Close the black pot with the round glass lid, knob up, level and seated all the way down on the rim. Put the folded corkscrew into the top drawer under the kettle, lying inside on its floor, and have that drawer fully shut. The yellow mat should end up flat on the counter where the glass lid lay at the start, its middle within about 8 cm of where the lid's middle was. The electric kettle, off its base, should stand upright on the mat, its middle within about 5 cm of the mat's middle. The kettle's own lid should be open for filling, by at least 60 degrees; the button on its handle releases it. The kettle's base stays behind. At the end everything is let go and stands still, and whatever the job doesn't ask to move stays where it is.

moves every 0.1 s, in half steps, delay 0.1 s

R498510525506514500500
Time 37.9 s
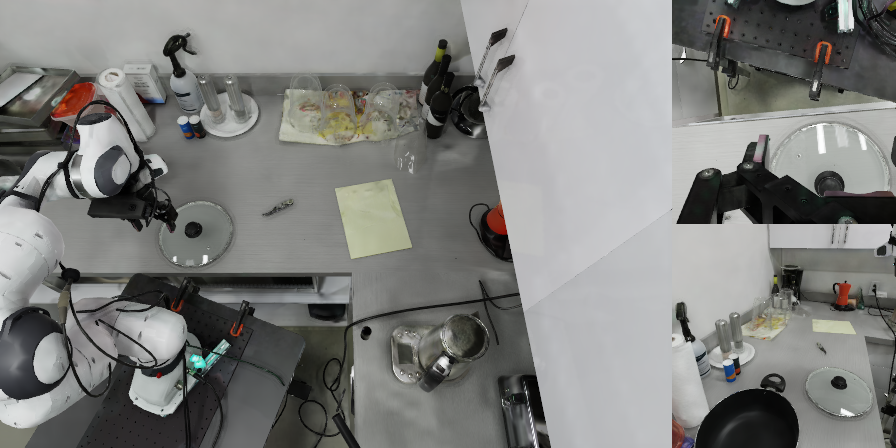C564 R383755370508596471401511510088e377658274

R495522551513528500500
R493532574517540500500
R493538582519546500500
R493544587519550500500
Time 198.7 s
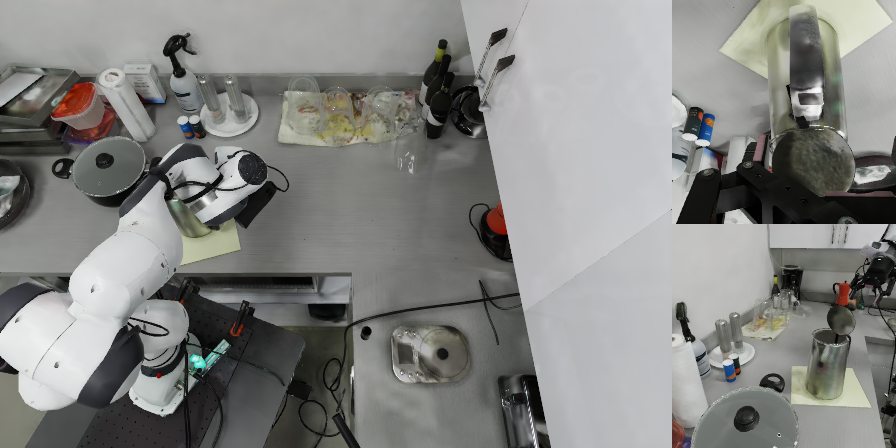C564 R413757401451582530447499415088e403657279

R496496499
hold
hold
hold
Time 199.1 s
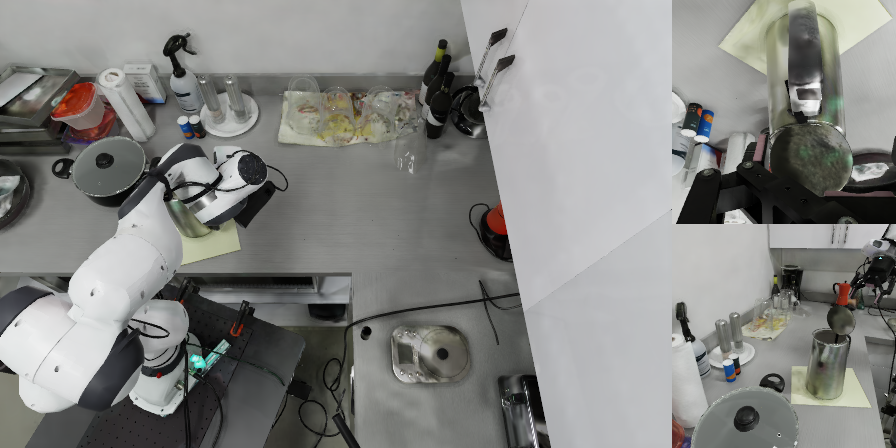C564 R412756400450581531447500415088e403658278

hold
hold
hold
hold
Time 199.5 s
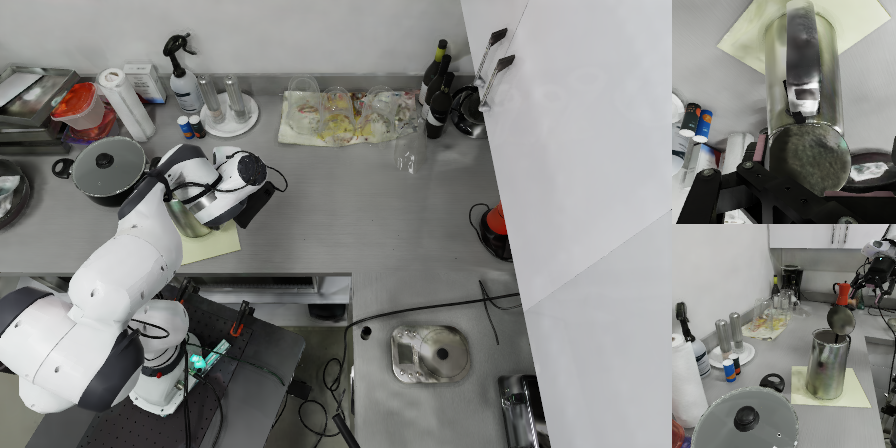C564 R412756400450581531447500415088e403658278

hold
hold
hold
hold
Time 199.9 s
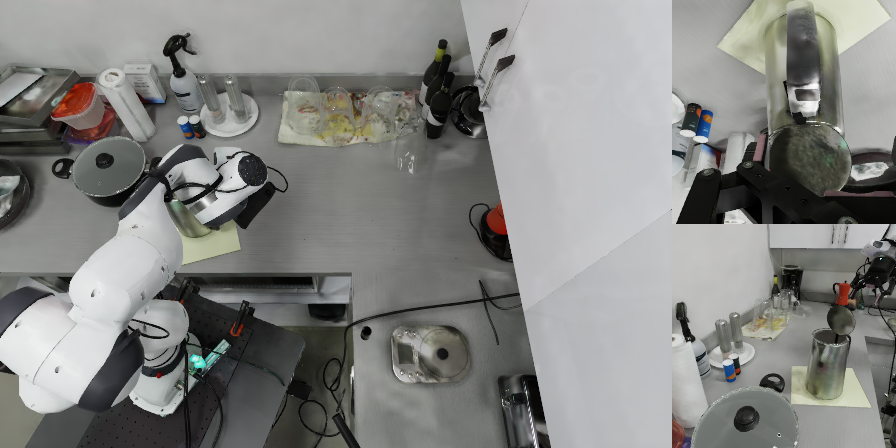C564 R412756400450581531447499415088e403658278

hold
hold
hold
hold
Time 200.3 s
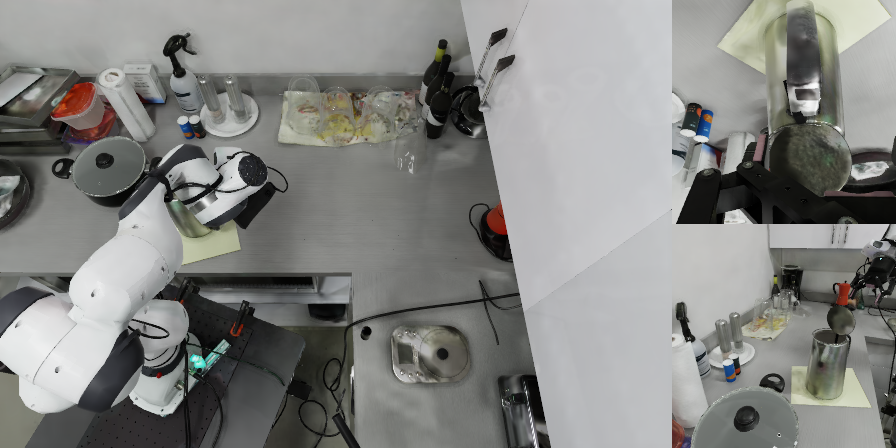C564 R412756400450581531447499415088e403658278

done
